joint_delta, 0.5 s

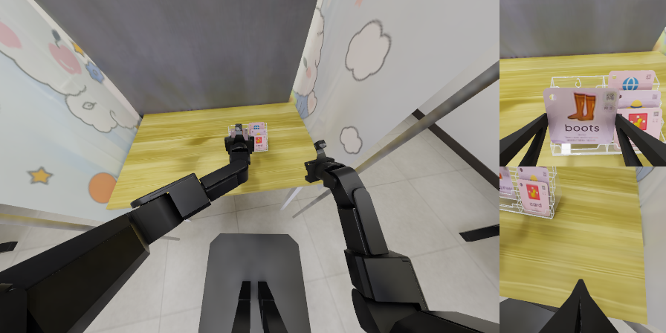R joints 4 12 1 -106 -14 13 56, 510 -200 111, 69 21 -69, 30 -95 1, 0. L joints 30 -11 -63 76 41 57 -7, 656 76 107, 94 7 -33, 7 -100 -2, 78. Torso joints 40. Base. Camera 217 23 596, 50 1 -86, 1 -100 -1

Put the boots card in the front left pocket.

L498516528448516457562497 B500500500
